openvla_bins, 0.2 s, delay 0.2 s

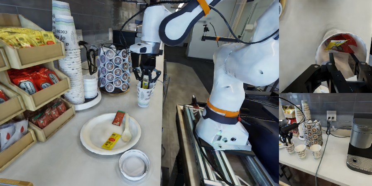R 29 -34 680, -9 89 46, 97 17 -14, 32. Camera 393, 9 -88 -46

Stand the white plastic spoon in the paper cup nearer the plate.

129 117 121 127 128 128 91
